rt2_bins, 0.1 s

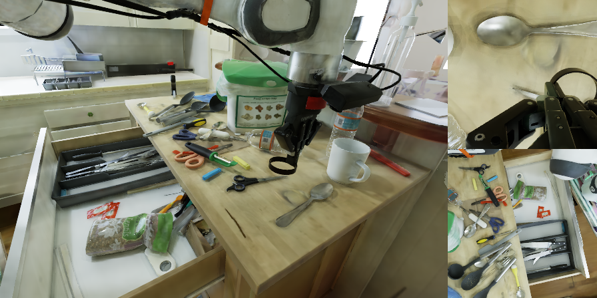R 602 -464 86, 0 0 -100, -98 19 0, 4. Camera 186 -630 330, 66 59 -47, 68 -73 4

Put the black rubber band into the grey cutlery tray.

0 121 138 128 128 128 128 255
